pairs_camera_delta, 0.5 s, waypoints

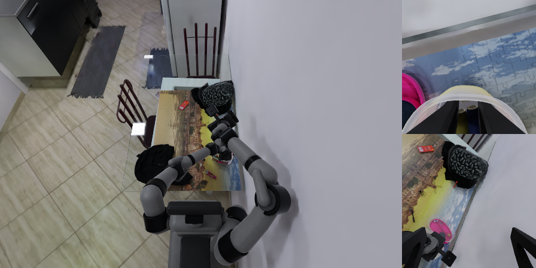R 102 -72 1049, 1 -39 92, 80 -55 -24, 89. L 192 173 1440, 48 57 67, -25 82 -51, 20. Camera 1352, 0 -51 -86

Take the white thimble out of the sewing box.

R: position x=+0 y=+0 z=+0 rotation rx=-0.1 ry=-0.1 rz=+0.1 | L: position x=+1 y=+2 z=+2 rotation rx=+0.2 ry=-0.2 rz=+0.0 grip=+1
